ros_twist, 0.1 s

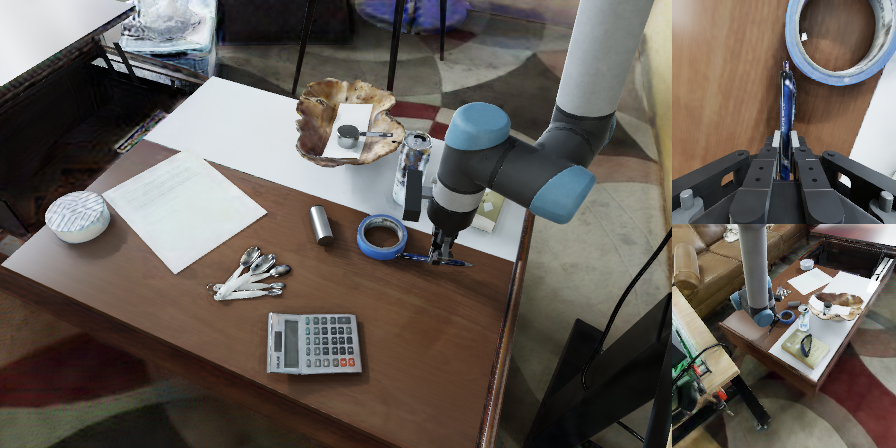R 462 103 40, 0 0 -100, 46 -89 0, 7. Camera 337 610 691, 37 -53 -76, -81 -59 3

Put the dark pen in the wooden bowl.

twist: {linear: {x: 0.000, y: 0.000, z: 0.000}, angular: {x: 0.00, y: 0.00, z: 0.00}}
gripper: {position: 0.000}
